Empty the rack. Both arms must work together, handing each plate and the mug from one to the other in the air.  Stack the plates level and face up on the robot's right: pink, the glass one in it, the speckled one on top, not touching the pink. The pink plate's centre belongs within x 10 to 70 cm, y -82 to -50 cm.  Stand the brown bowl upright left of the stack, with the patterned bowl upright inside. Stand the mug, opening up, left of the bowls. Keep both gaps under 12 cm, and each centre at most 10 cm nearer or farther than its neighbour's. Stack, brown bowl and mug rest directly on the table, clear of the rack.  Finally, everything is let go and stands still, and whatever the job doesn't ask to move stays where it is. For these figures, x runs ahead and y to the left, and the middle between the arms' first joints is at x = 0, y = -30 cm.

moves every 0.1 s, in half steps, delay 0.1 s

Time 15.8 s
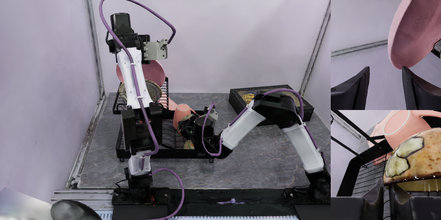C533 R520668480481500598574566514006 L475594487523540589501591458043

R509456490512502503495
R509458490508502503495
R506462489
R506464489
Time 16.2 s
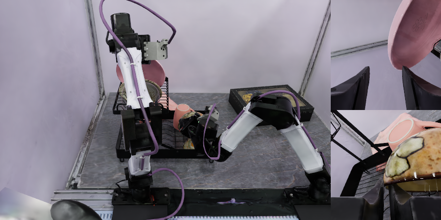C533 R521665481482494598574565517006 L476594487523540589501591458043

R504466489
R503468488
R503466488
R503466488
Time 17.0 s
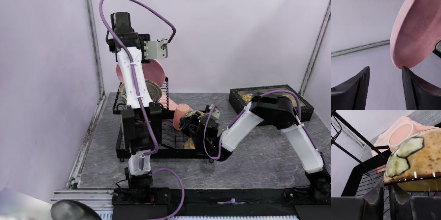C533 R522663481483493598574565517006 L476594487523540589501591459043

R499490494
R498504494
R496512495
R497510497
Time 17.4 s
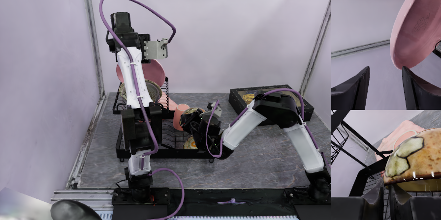C533 R522660480484492598573567517006 L476594487523540589501591459043

R497508497
R497508499
R497508499
R498508501
R498508501
R498508501
R498508501
R498508501
R498508501
R498508501
R498508501
R498506501
R498486501497500497495
R498464501493500499495
R512446502478502505495
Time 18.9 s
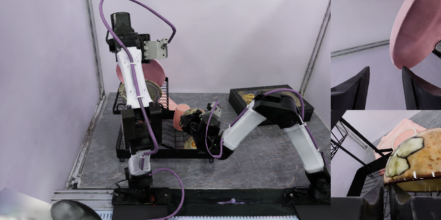C533 R522662480483494598575565517006 L476594487523540589501591459043

R524420501467504514495
R545408503456508523495
R561420506449512524495
R577454508444514522495
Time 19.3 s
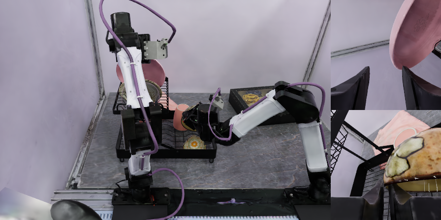C533 R524653478482508598572569508006 L476594487523540589501591459043

R594488512441516514495
R608510508439516511495
R611506505440516513495
R611496500442516516495
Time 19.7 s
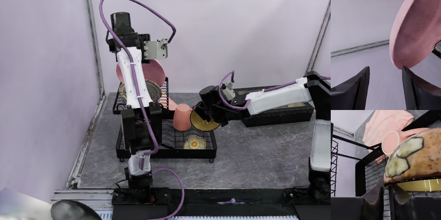C533 R535650480484534593568572485006 L476594487523540589501591459043

R609484501443518520495
R578476499462516518495
R575480498462514518495
R578486499462514518495
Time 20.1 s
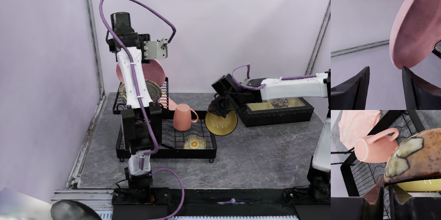C533 R550652480487558581562568461006 L476594487523540589501591459043

R564480501470512517495
R575478507470514517495
R576484505467512519495
R560484503473510518495
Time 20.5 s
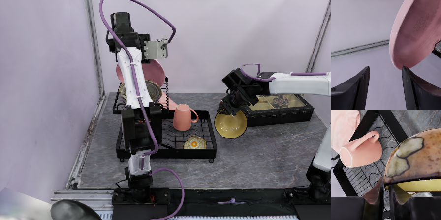C533 R560654480487572568557562446006 L476594487523540589501591459043

R571492502470512517495
R573500497466510517495
R559500496471508514495
R570512496466508512495
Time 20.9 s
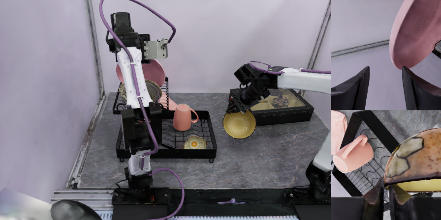C533 R570655481484581556549556433006 L476594487523540589501591459043

R572520491463506511495
R558516488468504512495
R567526489465504510495
R567536484462502512495
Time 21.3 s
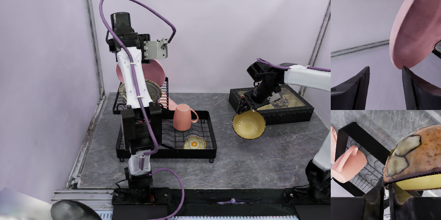C533 R581658483481588543542547422006 L476594487523540589501591459043

R554534484465502510495
R561548485458502509495
R561558480452502510495
R550550481458500509495
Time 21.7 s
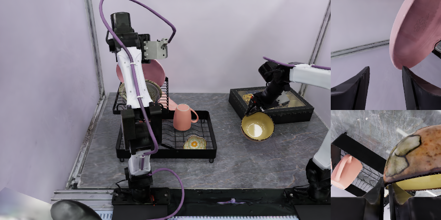C533 R590662483477593530537536415006 L476594487523540589501591459043

R551546482459502511495
R542536480463500511495
R538534482464500513495
R530526483470502511495
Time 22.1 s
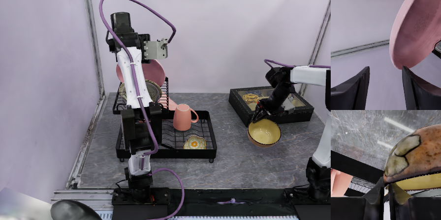C533 R598671483473595513534522409006 L476594487523540589501591459043

R522518486473502509495
R516510487475502508495
R514510487475502508495
R514510487477504508495
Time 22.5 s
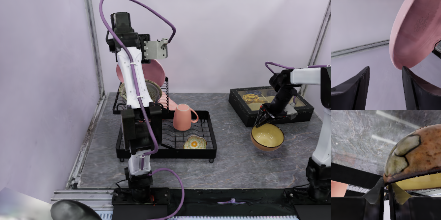C533 R602676483470595503533514407006 L476594487523540589501591459043

R513506486479504507495
R512504486479504507495
R512504486479504507495
R512504486477504508495
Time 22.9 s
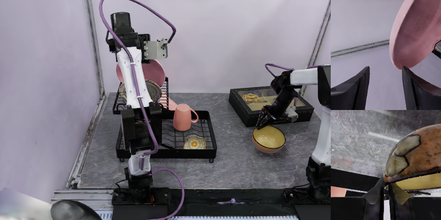C533 R604679483468595498533509406006 L476594487523540589501591459043

R509500485481504506495
R506494484483504505495
R502488484486504504495
R502488484486504504495
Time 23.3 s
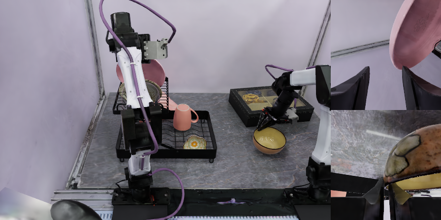C533 R605681483467594495533507406006 L476594487523540589501591459043

R503488486486504504495
R503488486486504504495
R503490486488504503495
R502496484489504500495
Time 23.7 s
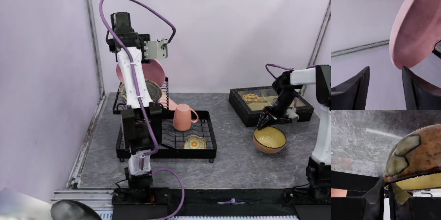C533 R605679483466594494532506405006 L476594487523540589501591459043

R500498485491502499495
R501500491494502501495
hold
hold
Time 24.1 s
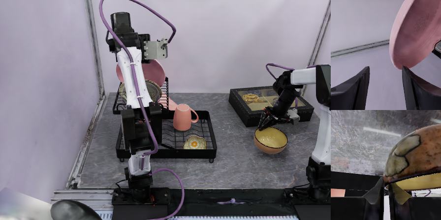C533 R605679481466593490532501405006 L476594487523540589501591459043

hold
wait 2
R500504504497496499495 L503518516503502501500
R499508503493492499495 L505534533507504501500
R501518502487486499495 L509542551507504501500
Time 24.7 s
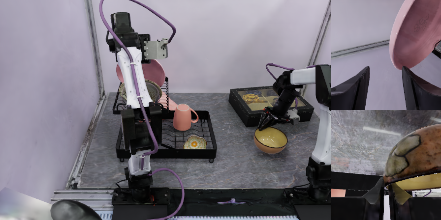C533 R605679482465593489531501405006 L476595487524540589501591459043

R499526494484482498495 L510536559507502501500
R499528487487484499495 L508510555509500501500
R500524485491486499495 L505506552509498501500
R502518484496490500495 L498506536506496499500
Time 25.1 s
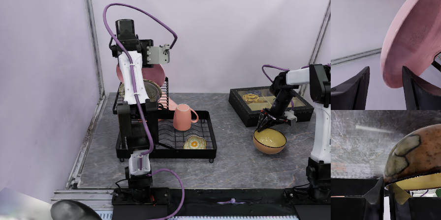C533 R605683483466592482535495406006 L479600494526540588499591459043

R501518487497492499495 L496506521
R501514487499492498495 L494504511
R499514487499492498495 L497504508
R499512487499494498519 L497508508502498499460
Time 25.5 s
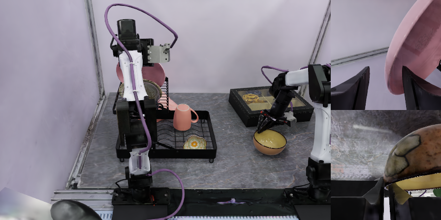C533 R605684483466592481536494407006 L478600497525538589500592460043

R501512487499494498519 L499508507502500499460
R501512487499494498517 L498506505500500500472
R502512488498494496500 L500502504503500501495
R503514488498494496500 L500502504501500502494
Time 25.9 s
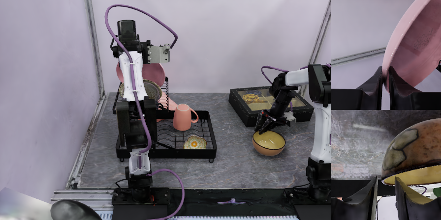C533 R605684483465592481536494407024 L478601497525538589500592461006

R504512489 L500502504501500502494
R505510491 L498502505
R506484499 L498502505
R509458507 L498502505
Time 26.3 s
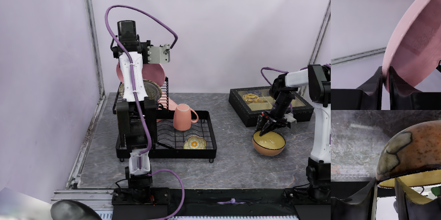C533 R605685481466592479537493408024 L478601497525538589500592461006

R511444506510498498524 L498502505
R511430506516500497524 L498502505
R507438491532500497518 L497478499
R504442479545498498500 L497452488
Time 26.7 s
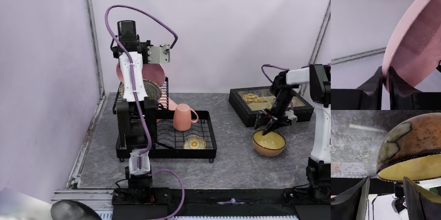C533 R605681481467592481539495408047 L478601497525538589500592461006

R499458461553498497500 L496424480502500499494
R496470465560498498500 L497398467
R488480468562496497500 L520396465503500486494
R481482471565494498500 L543400462497500473495
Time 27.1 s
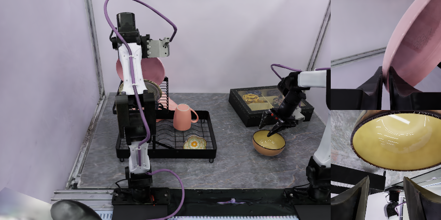C533 R606675470468595499540513409048 L478595499525541588501591458006

R479480481562496497500 L572436465485500465495
R477478488558498499500 L591468468475500461495
R480478498550502500500 L586490468471496462495
R480480498546502502500 L576498465470492465495
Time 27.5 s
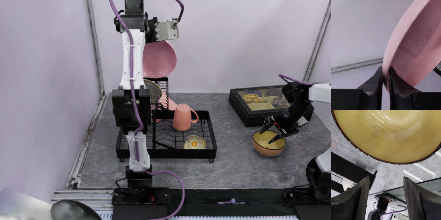C533 R603673460468592521546535418048 L490585499533540585510588454006

R479480496544504501500 L569502464471488469495
R477476492544504501500 L574502464472486471495
R483476505536506502500 L546496465479488476495
R484474509536506502500 L540502466480486478495
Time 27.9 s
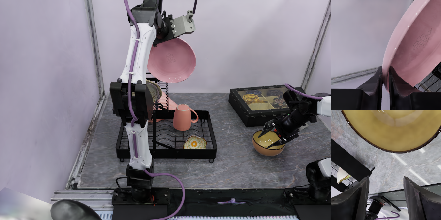C533 R600672454467587536549549427048 L505587499539548579520579442006

R481476506536508502500 L540510466478486479495
R474476496540504502500 L557514465477488477495
R480472504535506505500 L547504467482492479495
R481466512537510506500 L539510470481490480495
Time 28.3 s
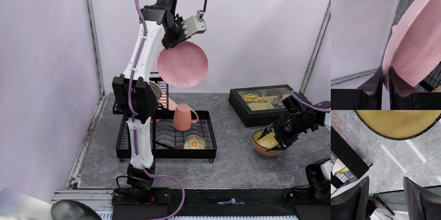C533 R597671448466582546552557437048 L515592498540555574526570434006

R480466513537512506500 L537514469479488481495
R472470501542510506500 L549520466476490480495
R481468510534512507500 L540512466481492482495
R482462519537518510500 L534518468480492484495
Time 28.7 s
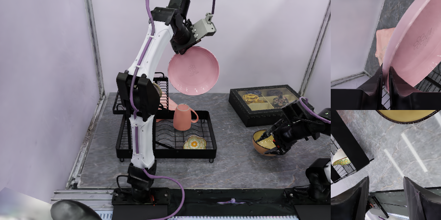C533 R593670444464575556555565448048 L524599497541561568531560427006

R479460522537518510500 L532526469478490485495
R470458511543514510500 L545542468471490484495
R477456517536516513500 L536536472475492487495
R480454524537522515500 L533542475473492488495
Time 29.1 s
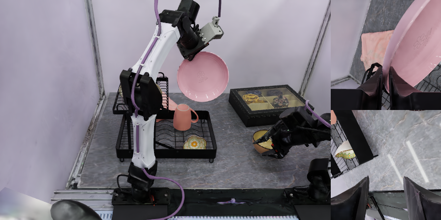C533 R589668440463567564556571458048 L531605495543566562535551422006

R481452526539524516500 L532544473473492488495
R472452516544520516500 L540552467468492487495
R477458517535518516500 L534534472477494488495
R481456526535522516500 L537536475476494489495
